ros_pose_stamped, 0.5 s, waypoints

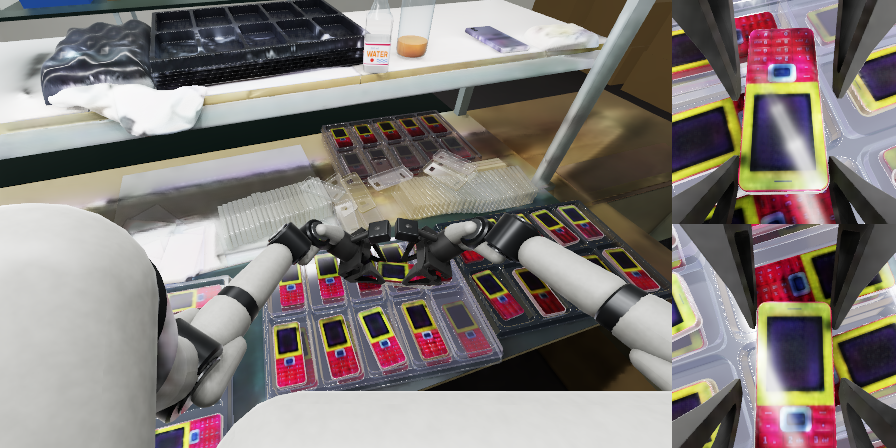R 499 -96 71, 6 57 -82, 99 -11 0, 61. L 508 -39 57, -10 -76 -64, -99 14 -1, 54. Base. Camera 65 59 660, 70 0 -72, 0 -100 0
right_pose: {position: {x: 0.4989, y: -0.0956, z: 0.0710}, orientation: {x: -0.712, y: -0.634, z: -0.223, w: 0.202}}
right_gripper: {position: 0.0613}
left_pose: {position: {x: 0.5084, y: -0.0395, z: 0.0568}, orientation: {x: 0.595, y: -0.683, z: 0.281, w: 0.317}}
left_gripper: {position: 0.0541}
base: {forward: 0.0000, left: 0.0000, turn_left: 0.000}

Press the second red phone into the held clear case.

right_pose: {position: {x: 0.5006, y: -0.0974, z: 0.0750}, orientation: {x: -0.712, y: -0.635, z: -0.221, w: 0.204}}
right_gripper: {position: 0.0393}
left_pose: {position: {x: 0.5086, y: -0.0395, z: 0.0568}, orientation: {x: 0.595, y: -0.683, z: 0.277, w: 0.319}}
left_gripper: {position: 0.0472}
base: {forward: 0.0004, left: -0.0005, turn_left: 0.001}
